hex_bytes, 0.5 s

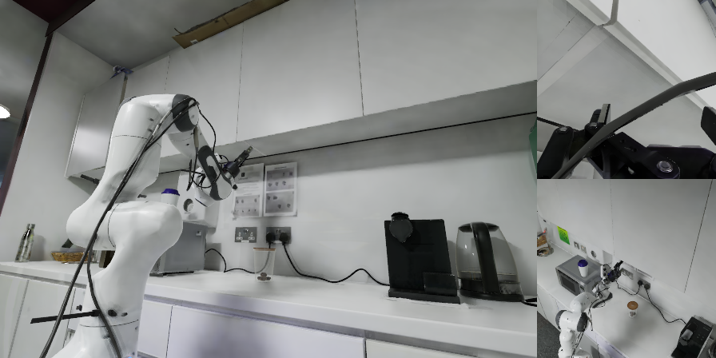R -101 -458 1173, 58 -79 18, 28 0 -96, 88. Camera 130, -1 -26 97, 100 -3 0

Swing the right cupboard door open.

5358F2A44779813755000
